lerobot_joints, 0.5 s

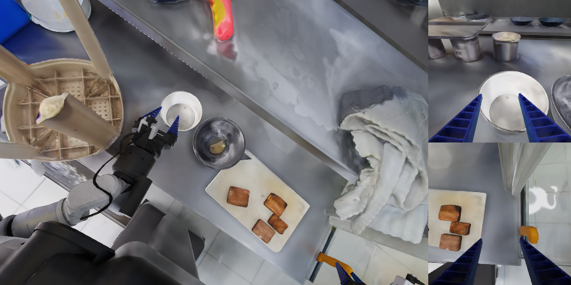R joints 30 -68 -54 -133 -89 83 -73, 277 -407 185, 48 12 -87, 4 -99 -11, 61. L joints 25 39 -20 -144 -41 49 23, 363 282 121, 96 14 -26, 14 -99 0, 58. Camera 213 147 760, 24 -5 -97, 56 -81 18
{"right_j1.pos": 29.5, "right_j2.pos": -67.7, "right_j3.pos": -54.0, "right_j4.pos": -133.2, "right_j5.pos": -88.9, "right_j6.pos": 83.2, "right_j7.pos": -72.7, "right_grip.pos": 59, "left_j1.pos": 24.5, "left_j2.pos": 38.9, "left_j3.pos": -20.4, "left_j4.pos": -144.1, "left_j5.pos": -41.4, "left_j6.pos": 48.8, "left_j7.pos": 23.4, "left_grip.pos": 56}

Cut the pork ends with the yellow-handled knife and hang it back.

{"right_j1.pos": 40.1, "right_j2.pos": -65.2, "right_j3.pos": -67.4, "right_j4.pos": -131.9, "right_j5.pos": -91.1, "right_j6.pos": 84.5, "right_j7.pos": -80.2, "right_grip.pos": 59, "left_j1.pos": 24.5, "left_j2.pos": 38.9, "left_j3.pos": -20.4, "left_j4.pos": -144.1, "left_j5.pos": -41.4, "left_j6.pos": 48.8, "left_j7.pos": 23.4, "left_grip.pos": 57}
